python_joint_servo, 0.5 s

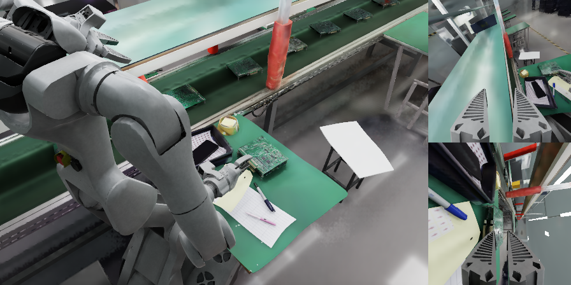R joints -92 -34 -58 -92 -30 -46 -39, 473 -197 86, 96 -8 -28, 27 -10 96, 33. L joints 161 66 -92 -168 -124 52 56, 358 260 471, 76 -1 -65, -30 -89 -34, 76. Camera -266 -536 1046, 57 38 -73, 56 -83 0
right.servo_j([-1.610, -0.601, -1.004, -1.610, -0.515, -0.805, -0.673])
right.gripper.move(0.033)
left.servo_j([2.805, 1.160, -1.609, -2.926, -2.161, 0.914, 0.974])
left.gripper.move(0.076)

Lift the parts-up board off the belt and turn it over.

right.servo_j([-1.615, -0.628, -1.013, -1.633, -0.524, -0.803, -0.663])
right.gripper.move(0.034)
left.gripper.move(0.078)
